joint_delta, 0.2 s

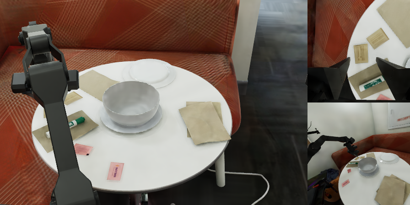R joints 23 147 125 -54 2 12, 506 208 57, 23 6 -97, 19 -98 -2, 66. Camera -437 -162 790, 79 5 -62, 6 -100 0

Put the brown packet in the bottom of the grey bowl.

R502508505517500456499
